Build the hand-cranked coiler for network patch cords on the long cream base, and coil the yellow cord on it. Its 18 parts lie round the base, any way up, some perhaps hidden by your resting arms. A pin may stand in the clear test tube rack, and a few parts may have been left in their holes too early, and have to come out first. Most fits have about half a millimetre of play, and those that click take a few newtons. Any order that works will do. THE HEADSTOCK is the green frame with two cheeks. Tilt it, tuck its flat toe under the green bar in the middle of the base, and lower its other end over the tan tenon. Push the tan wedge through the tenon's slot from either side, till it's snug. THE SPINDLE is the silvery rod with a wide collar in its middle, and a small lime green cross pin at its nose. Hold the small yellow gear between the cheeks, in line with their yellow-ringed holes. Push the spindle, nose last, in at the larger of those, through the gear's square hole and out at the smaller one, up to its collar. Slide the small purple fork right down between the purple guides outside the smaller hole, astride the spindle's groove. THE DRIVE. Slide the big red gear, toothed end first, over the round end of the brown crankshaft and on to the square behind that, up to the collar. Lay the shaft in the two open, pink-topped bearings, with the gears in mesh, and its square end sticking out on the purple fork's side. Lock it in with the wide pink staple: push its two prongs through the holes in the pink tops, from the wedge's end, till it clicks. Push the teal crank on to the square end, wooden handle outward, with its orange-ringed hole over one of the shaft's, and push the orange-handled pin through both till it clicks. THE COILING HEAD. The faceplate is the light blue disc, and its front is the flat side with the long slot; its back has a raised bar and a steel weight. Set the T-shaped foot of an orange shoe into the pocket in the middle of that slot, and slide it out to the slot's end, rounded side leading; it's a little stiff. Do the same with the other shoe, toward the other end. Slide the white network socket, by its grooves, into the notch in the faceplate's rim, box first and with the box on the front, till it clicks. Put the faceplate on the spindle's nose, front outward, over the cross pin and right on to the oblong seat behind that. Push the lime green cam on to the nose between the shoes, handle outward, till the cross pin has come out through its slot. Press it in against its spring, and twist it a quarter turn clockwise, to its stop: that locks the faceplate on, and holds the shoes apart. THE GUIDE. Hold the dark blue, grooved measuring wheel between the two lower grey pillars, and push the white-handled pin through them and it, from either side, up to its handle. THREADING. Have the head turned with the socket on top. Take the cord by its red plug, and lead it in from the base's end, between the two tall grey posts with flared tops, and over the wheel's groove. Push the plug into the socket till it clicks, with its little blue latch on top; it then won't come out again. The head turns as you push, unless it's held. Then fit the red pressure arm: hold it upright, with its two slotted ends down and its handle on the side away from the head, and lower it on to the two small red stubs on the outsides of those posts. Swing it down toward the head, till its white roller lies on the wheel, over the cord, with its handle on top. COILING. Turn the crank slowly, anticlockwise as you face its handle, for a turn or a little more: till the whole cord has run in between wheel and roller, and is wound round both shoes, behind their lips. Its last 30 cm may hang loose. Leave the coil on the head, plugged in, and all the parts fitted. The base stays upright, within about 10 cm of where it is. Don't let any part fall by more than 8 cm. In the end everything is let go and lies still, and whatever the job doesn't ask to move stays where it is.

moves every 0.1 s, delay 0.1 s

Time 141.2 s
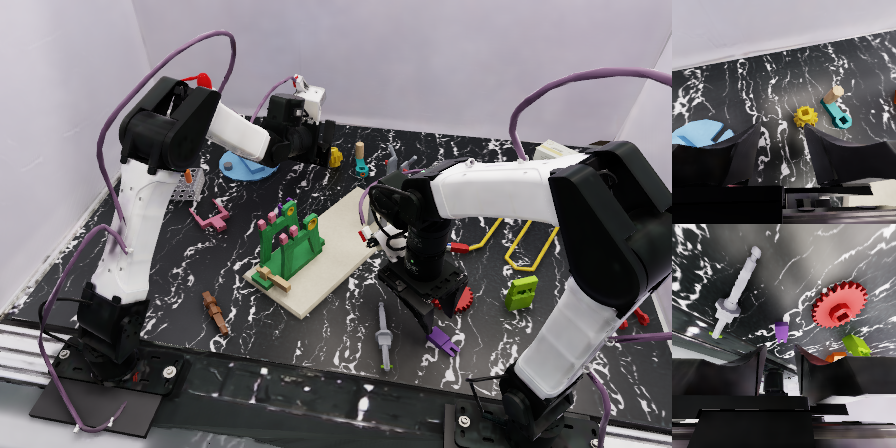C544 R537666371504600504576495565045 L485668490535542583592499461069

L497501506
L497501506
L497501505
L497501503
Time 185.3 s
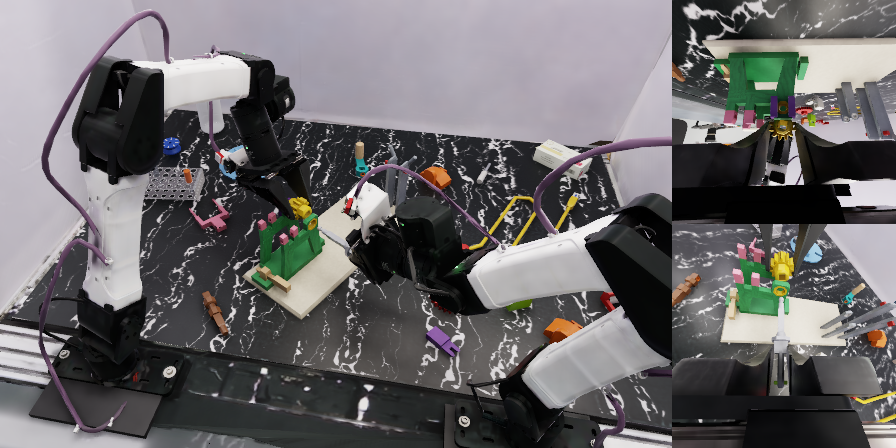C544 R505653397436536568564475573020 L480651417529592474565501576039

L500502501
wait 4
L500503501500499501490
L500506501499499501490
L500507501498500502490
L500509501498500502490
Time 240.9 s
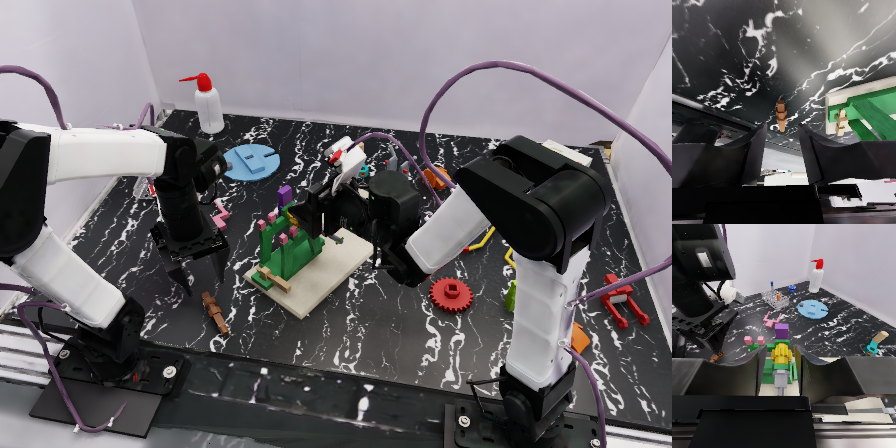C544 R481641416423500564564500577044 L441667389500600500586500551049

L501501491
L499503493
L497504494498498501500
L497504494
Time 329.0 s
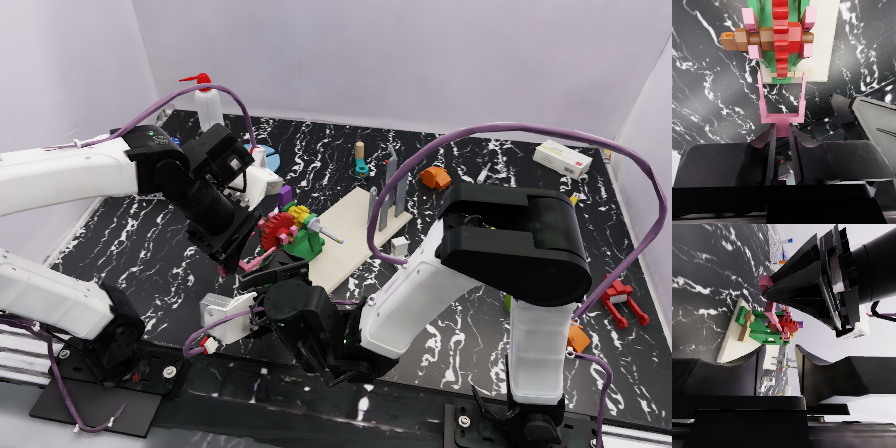C544 R473648382446519582505403525047 L455652388529591530575498434019

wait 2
L499501500
L500500502
L502499504499499502490
L504498506
L505497506
L502497504
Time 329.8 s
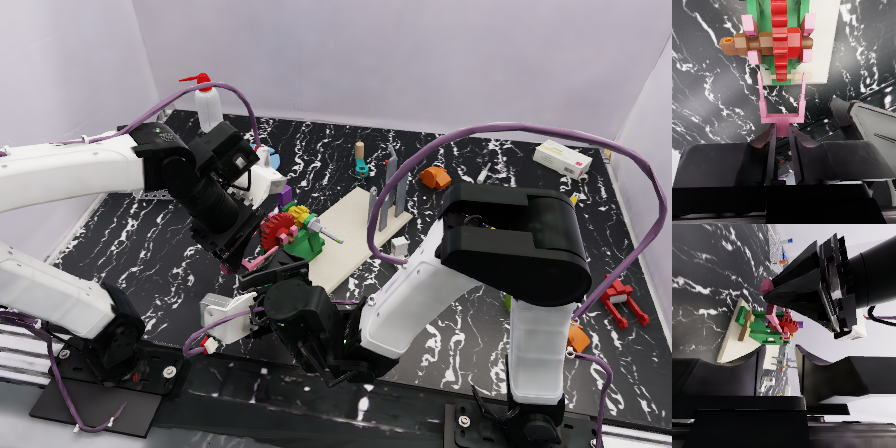C544 R473648382446519582505403525047 L457652389527592529575498434019

L500498502
L499498501
hold
hold
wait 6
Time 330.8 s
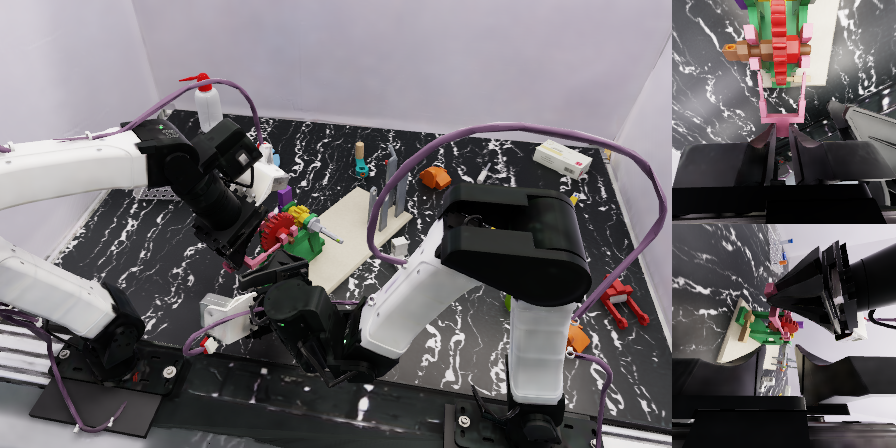C544 R473648382446519582505403525047 L457651390527592529575499434019

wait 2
L500500502
L501500503499499501490
L503499504
L503500504
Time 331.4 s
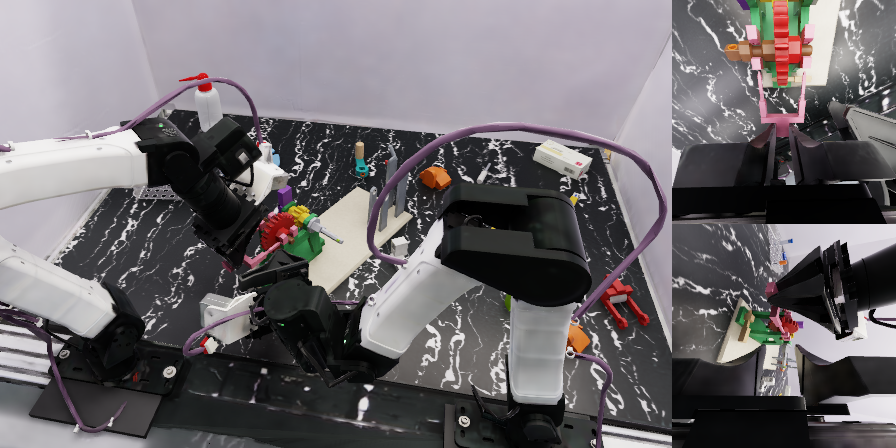C544 R473648382446519582505403525047 L457651390527592529576499435019

L503501504
L503501504498499501490
L503501503
L502501502
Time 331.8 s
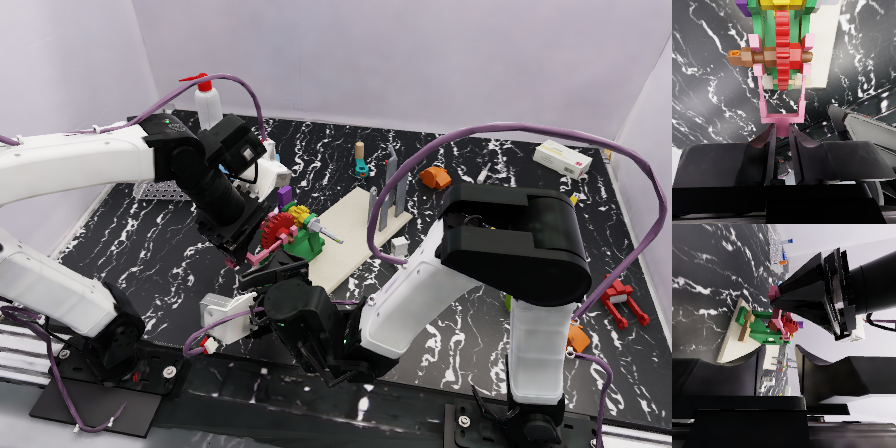C544 R473648382446519582505403525047 L458651392526592528576499435019

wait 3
L509498507504500496490
L517495514508499492490
L515497513508499493490
L514499511507500493490
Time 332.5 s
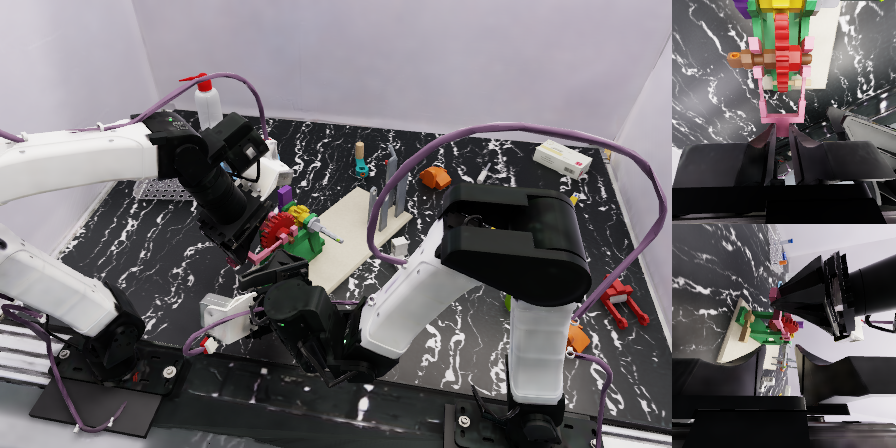C544 R473648382446519582505403525047 L458651392526592528576499435019

L513498511505500496490
L512498512502500498490
L514496515501500499490
L517494517500500499490
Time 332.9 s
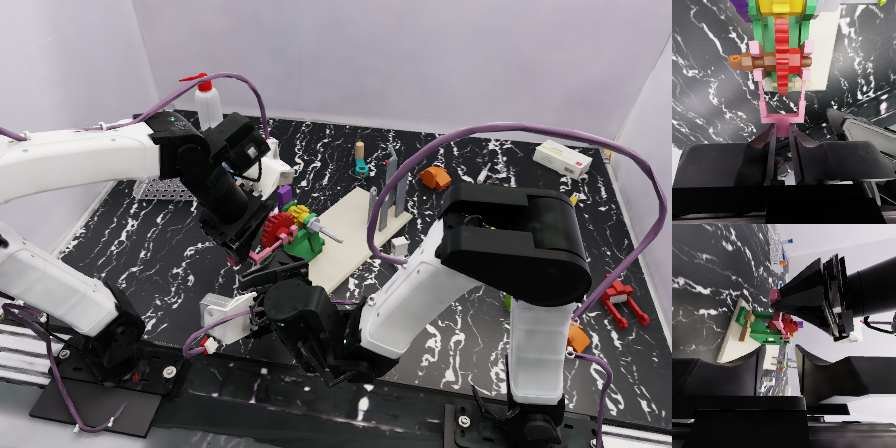C544 R473648382446519582505403525047 L459651393525593528577499436019

L517494516503500496490
L516495514507500493490
L512497509509501492490
L511499508509501491490
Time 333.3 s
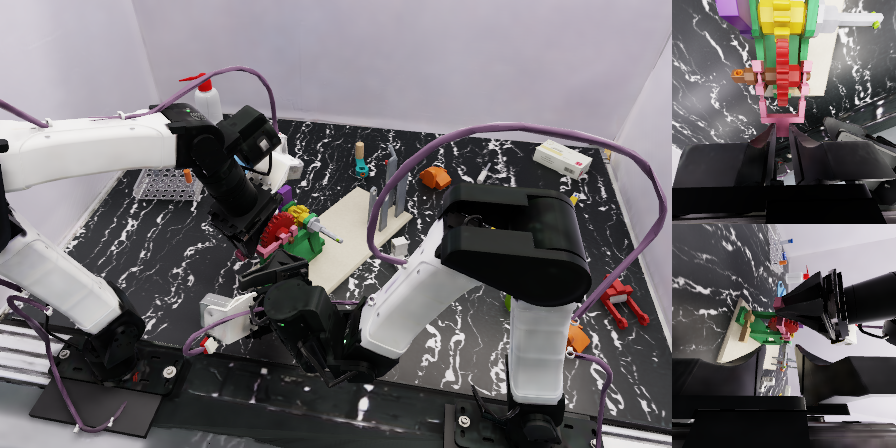C544 R473648382446519582505403525047 L462651396524593528577499436019

L508499506506501494490
L506498505501501498490
L509496508500501500490
L512494511499501500490
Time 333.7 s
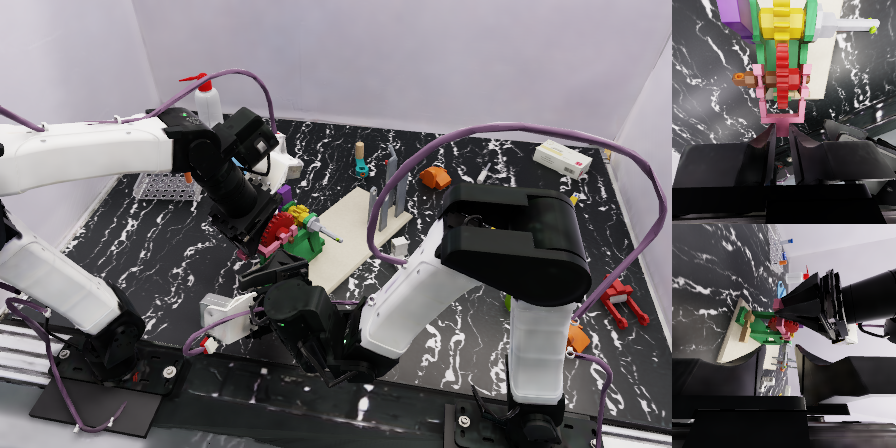C544 R473648382446519582505403525047 L462651396525592529577499437019

L512494511
L511494510503501496490
L512495511507501493490
L514495512508501492490
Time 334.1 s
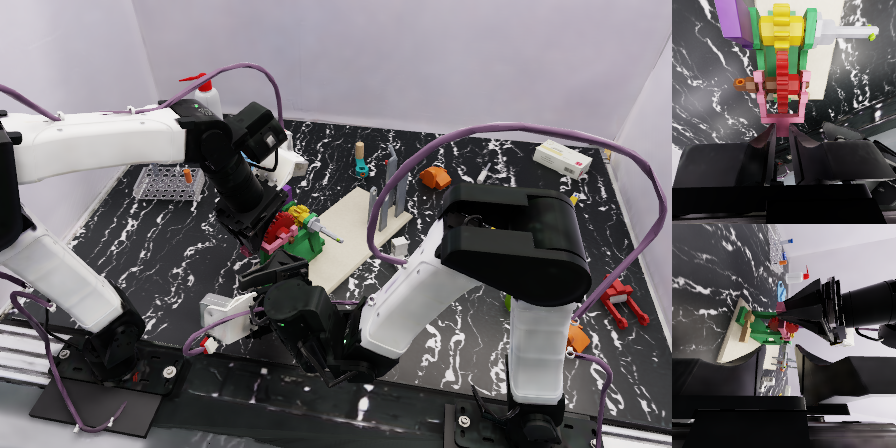C544 R473648382446519582505403525047 L463651397523593527577499436019

L513497510509500491490
L512499509510500491490
L511498510508500493490
L511497511504500496490
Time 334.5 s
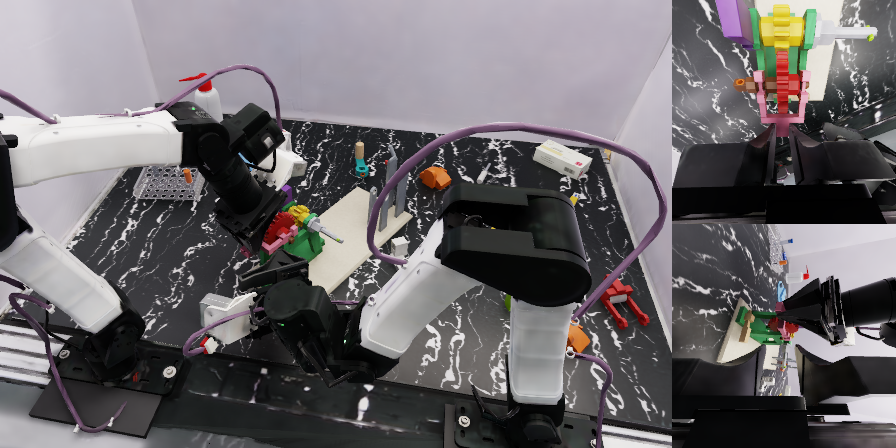C544 R473648382446519582505403525047 L463651397525592529577499436019

L511496511504500497490
L511496511504500496490
L511496511504500496490
L511496511505500495490
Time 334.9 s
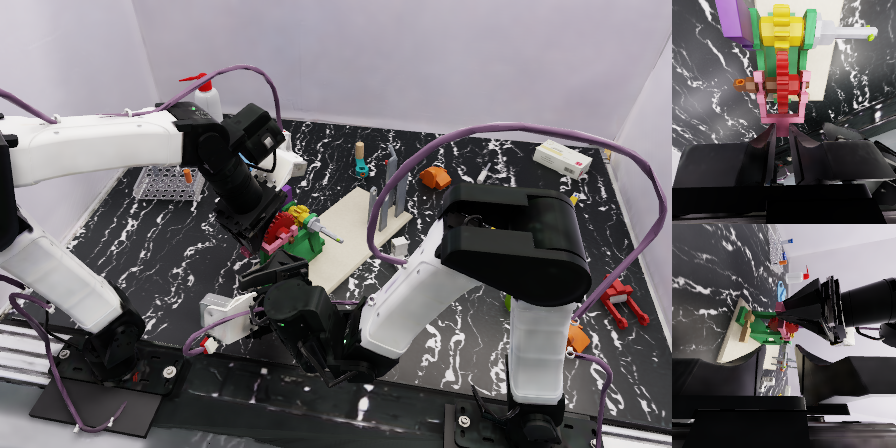C544 R473648382446519582505403525047 L463651397524593528577499436019

L511496511505500495490
L511496511505500496490
L511497510505500496490
L511496510504500496490
L510496510504500496490
L510496510504500496490
L510496510505500495490
L510496510505500495490
L510496510505500495490
L508497508504500496522
L506498506503500497522
L504499504502500499521
L501500500500500500500
L500501498499501501500
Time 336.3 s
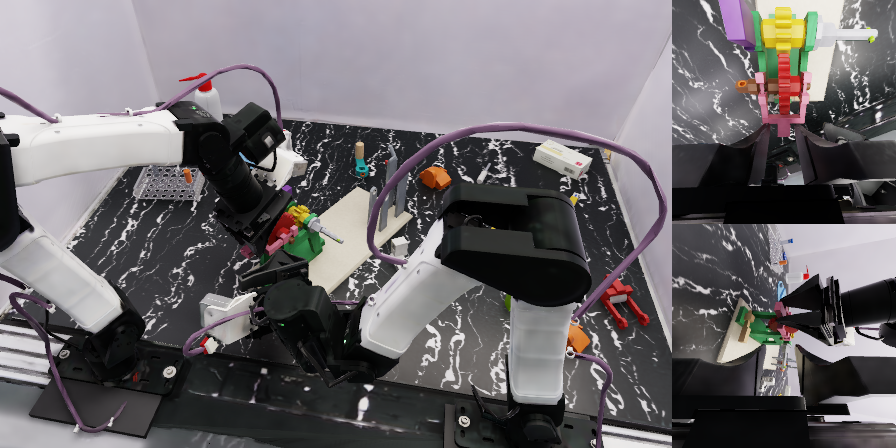C544 R473648382446519582505403525047 L463651398524593528577499436040

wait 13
R499507502492497502492 L493490490498500502500
R497514504484495505492 L486480482496500504500
R497515506478495509494 L490466485495498502500
R499510508474496514500 L492459486494496501500
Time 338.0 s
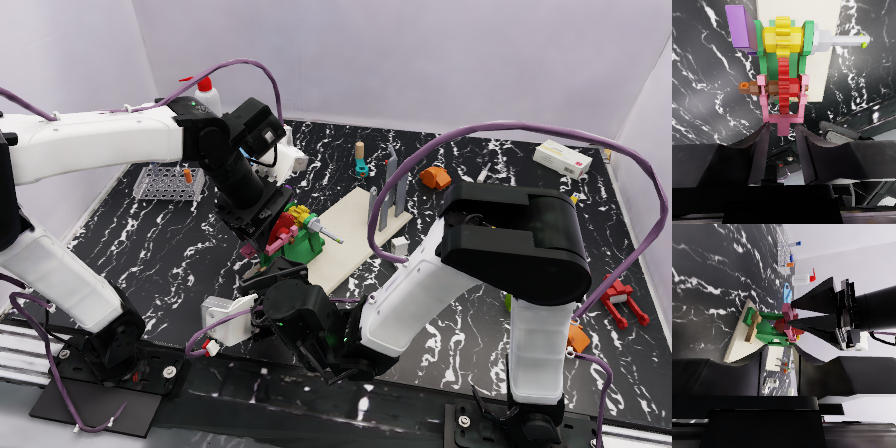C544 R473652383444527578503406535040 L466645400527591531577498436040

R498503505475497516500 L494464488490493502500
R498501502477498515500 L496474490487491503500
R498501499479498514500 L499483493484490504500
R497500498484499510500 L494495487483492505500
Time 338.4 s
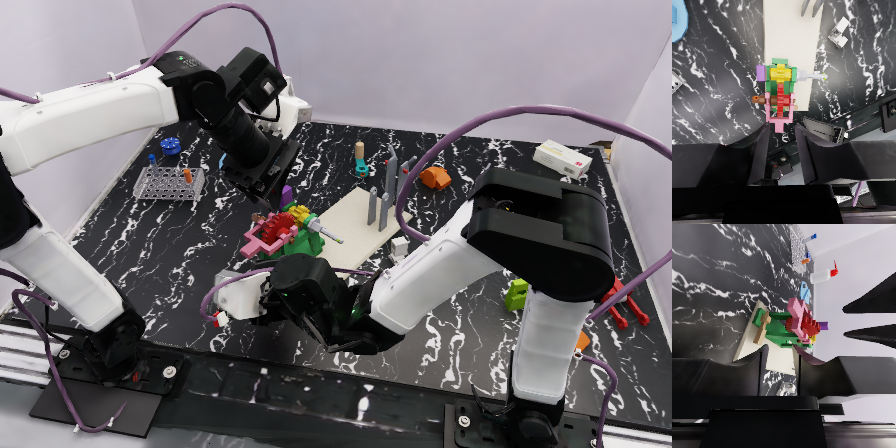C544 R474654385440537571513417554040 L472631407532587536581494442040

R499499498485500510500 L491494491485492504523
R500497498485500510500 L490492496488492502523
R501495499484501511500 L492487505490490500516
R501493500487501510500 L493492501490492500500
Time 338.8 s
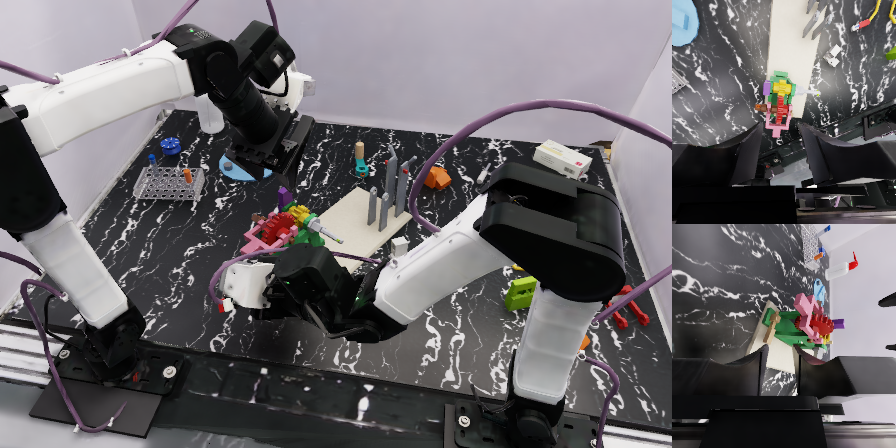C544 R475657385439543566517425564040 L474626413533586538585490449062

R500493498486501510500 L487500504492493501500
R501494497486501510500 L482508508494493502500
R503494497484502510500 L480509517497493502500
R502492498487502510500 L484509512497495502500
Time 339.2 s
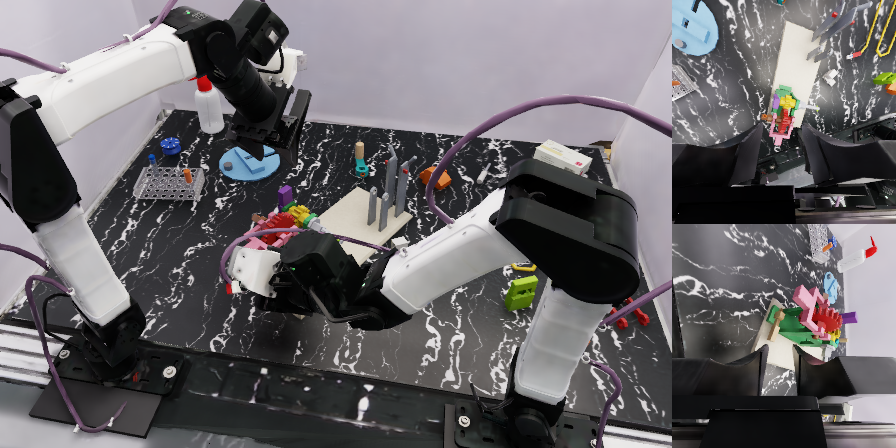C544 R476658385437548561522436573040 L473622422533584544590487458063

R502492496486503510500 L495513513497497503500
R502493495485503510500 L503516515498498505500
R504493495484503509500 L508518520498497506500
R505491494483504510500 L511520522499497506500
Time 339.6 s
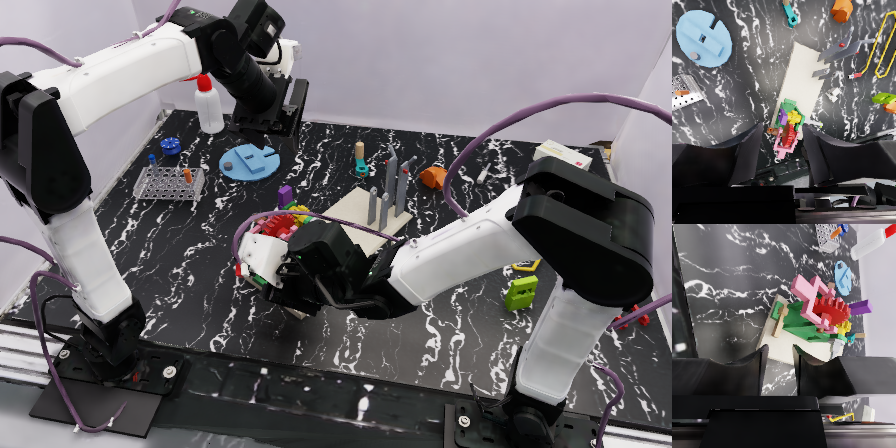C544 R479658385437553556529449581040 L475624433531581549592487463063

R505490493482505510500 L513519522499497506500
R505490491482505510500 L514518519500497506500
R506490492482505509500 L516519519500497506500
R507491492482505509500 L518522516500497506500
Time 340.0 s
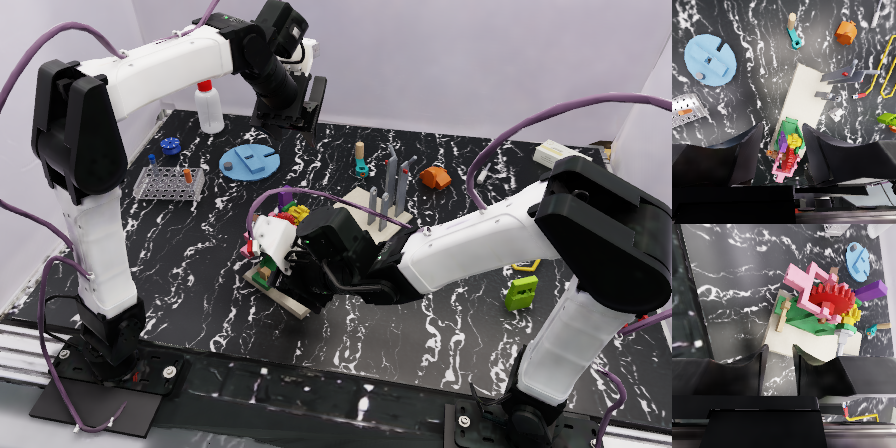C544 R481657383436558551537465586040 L481629446527579555594491466063

R507490492482504509500 L519523515499497505500
R508490493482504509500 L521526513499498505500
R508488493482504509500 L522527512499498505500
R507487493482505508500 L521527512500497505500
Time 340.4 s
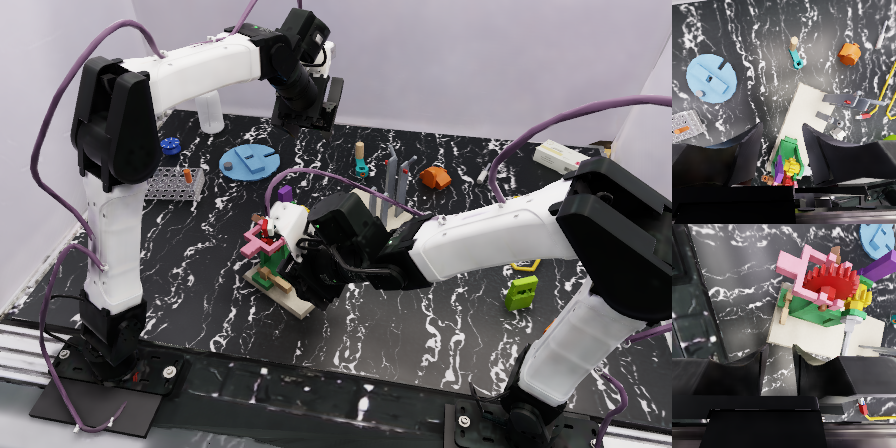C544 R485657383436562545544481588040 L488635457524576560595494469063

R508486494482505508500 L522529511500497505500
R509486494481505508500 L522530510500497504500
R511487495481505507500 L521531509500497504500
R513486496481506507500 L521533508500497504500
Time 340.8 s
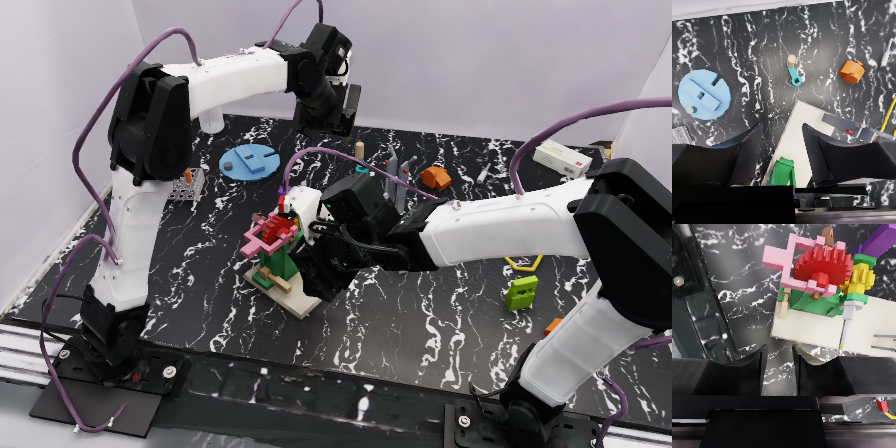C544 R488654383436566539551499586040 L496643466522573565596497472063

R513484497481506507500 L521534508500497504500
R514483497482506507500 L522534507500497504500
R514479498483506507500 L522536505500497504500
R514476497483506508500 L521538503500497505500
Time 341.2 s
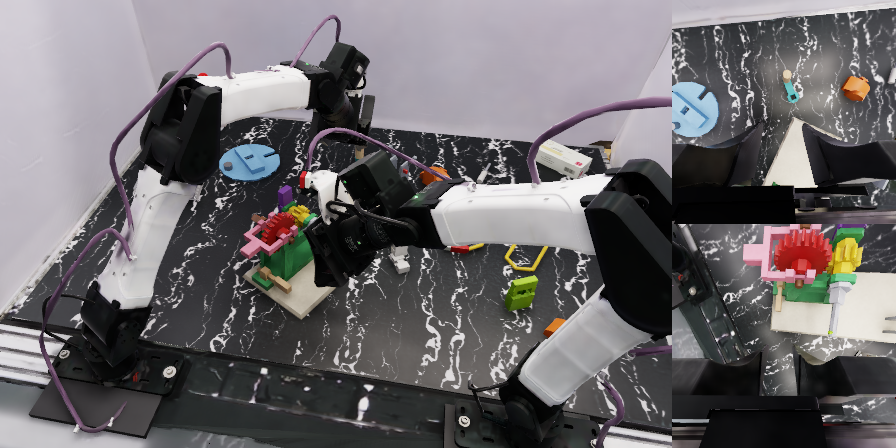C544 R493651385436569533558515580040 L503653474519569569597498475063

R514475497483506508500 L520539502499497505500
R514471500482506511500 L518540499498497505500
R514469502481506514500 L516541496497498505500
R510470508482504519500 L508531489496499505500
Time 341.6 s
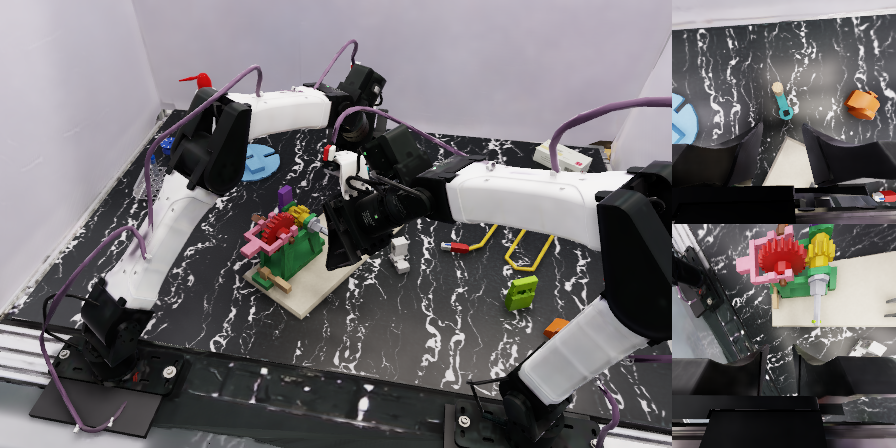C544 R498646388435570530563529572040 L509662479517567572597500477063

R504473511483502522500 L503521483494500506500
R497484514485498524500 L500510481494500505500
R491494518486495526500 L499505481494500505500
R492504520489494523500 L498507480494501505500
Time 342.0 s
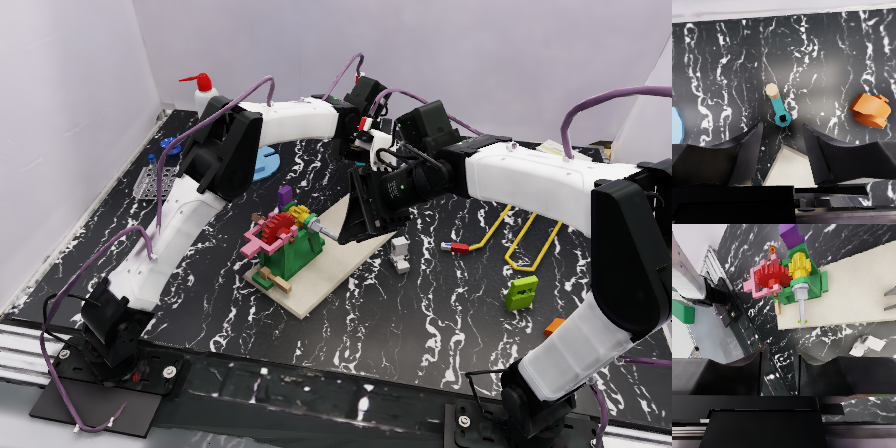C544 R502641395424560524560553560040 L511667480516566573598500479063

R494507518493495520500 L498510479493501505500
R497506513495495516500 L497511479493501506500
R497504506498495512500 L497511478493501506500
R498507503498496508500 L496511479493501506500
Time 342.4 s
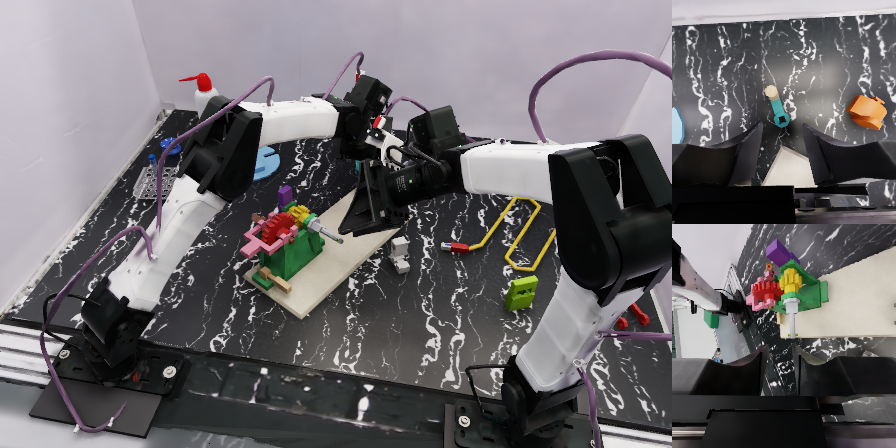C544 R501644402416550519552565556040 L512666480516566574598500478063

R499509501498497505500 L494511482493501506500
R500511500497498503500 L491510487494500505500
R502512500497498502500 L489507492495499504500
R503512500497499501500 L491505495497499503500
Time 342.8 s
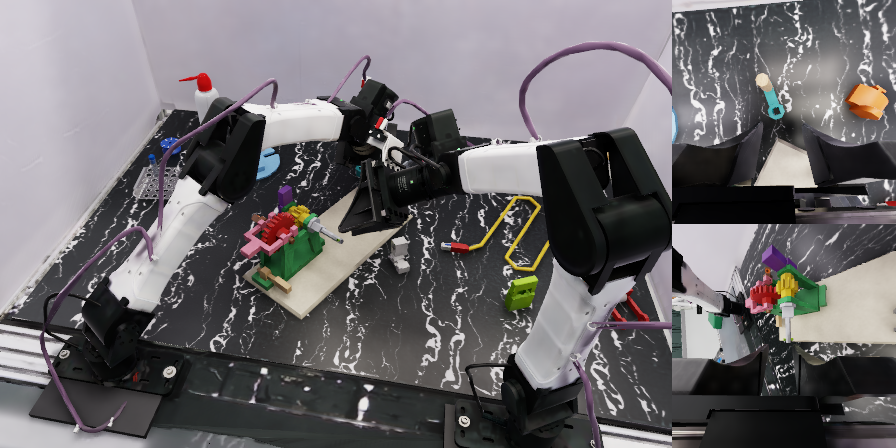C544 R501645404415549519550566555040 L513668476515569571597502477063

R502510500497499501500 L494501497
R502510501 L497497500
R502508501 L499494502
R501505500 L501491503
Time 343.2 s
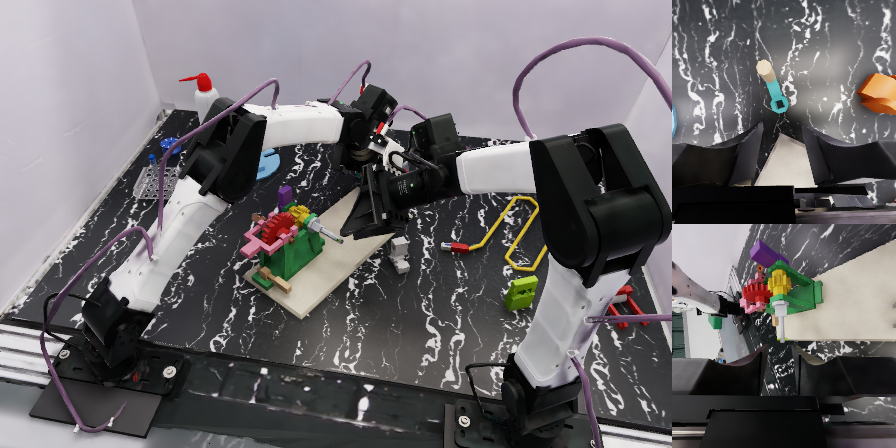C544 R502649404416551518552568552040 L511671474513572568597504477063

R500502499 L501492503
R499500498501498502500 L501492503
R499500498501498502500 L501492503
R499500498501498502500 L501492503
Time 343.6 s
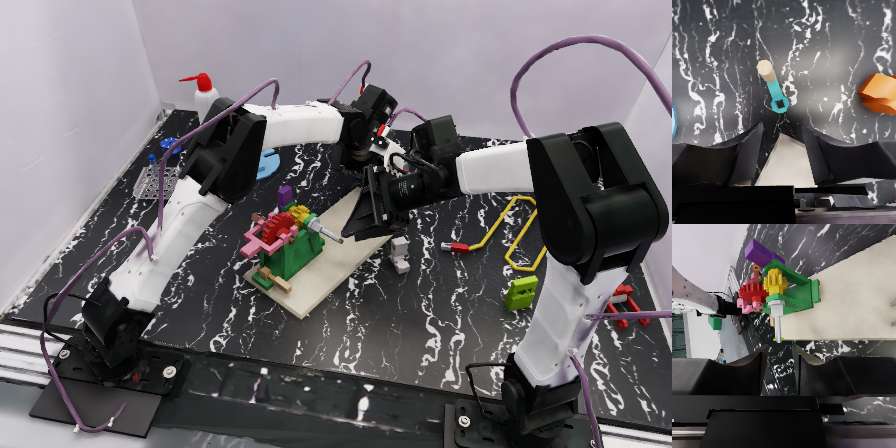C544 R503649405416551518552568552040 L511671474512572568597505477063

R499500498501498502500 L501492503
R500501497 L501494503
R501503497 L501497502
R501504497 L501499502
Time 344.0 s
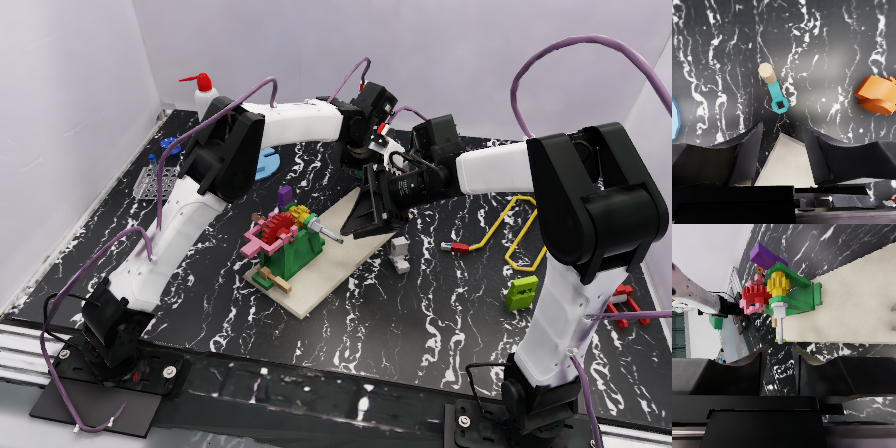C544 R502648405414549518550568554040 L511669474513571569597504478063

R501503498 L501499502
R500502499 L501499502
L501499502
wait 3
R497503498497497500500
R493504495496495500500
